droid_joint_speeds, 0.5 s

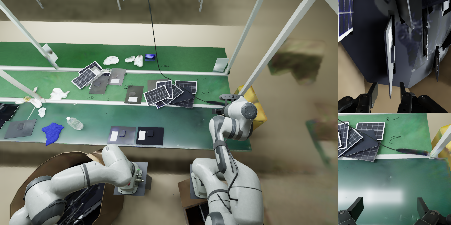R joints -5 -63 -8 -161 -3 126 -9, 347 -347 409, 47 -1 -88, -1 -100 0, 88. L joints 126 48 14 -111 -36 134 40, -353 638 -82, 39 0 -92, 74 59 32, 40. Camera -132 -33 1265, 47 3 -88, 5 -100 -1

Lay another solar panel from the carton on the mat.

[0.00, 0.00, 0.00, 0.00, 0.00, 0.00, 0.00, 0.00, 0.10, 0.10, -0.06, 0.11, -0.08, -0.04, 0.09, 0.54]
